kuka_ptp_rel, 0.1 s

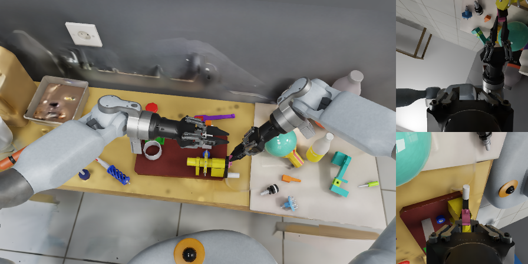R joints 8 29 -71 80 -122 20 64, 424 -190 103, -12 72 -68, -87 25 42, 16. L joints -9 -61 68 -76 95 -3 -62, 414 -150 277, -35 -93 -9, 89 -30 -36, 28. Camera 84 -4 991, 45 -10 -89, -23 -97 0

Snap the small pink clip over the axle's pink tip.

R: PTP_REL {A1 -0.14, A2 -0.04, A3 -0.05, A4 0.10, A5 -0.02, A6 -0.15, A7 -0.19}
R: GRIP(0.0)
L: GRIP(28.4)
